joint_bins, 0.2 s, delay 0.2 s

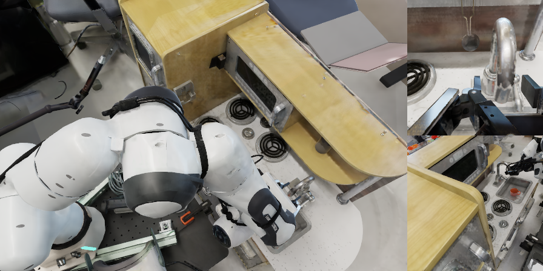R joints -18 47 -7 -115 144 132 17, 630 -220 142, 88 5 -47, 5 -100 0, 52. Camera 231 -318 1149, 23 38 -90, 86 -51 0

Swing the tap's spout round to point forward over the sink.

126 119 127 117 125 125 126 151
